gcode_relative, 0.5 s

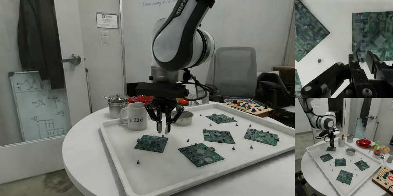R 575 185 53, 2 0 -100, 76 65 2, 18. Camera 129 497 305, 84 -47 -25, -49 -87 -2

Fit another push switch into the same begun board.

G91 G1 X-23.5 Y60.9 Z0.0 A-0.1 B-0.1 C-13.6 S16.7
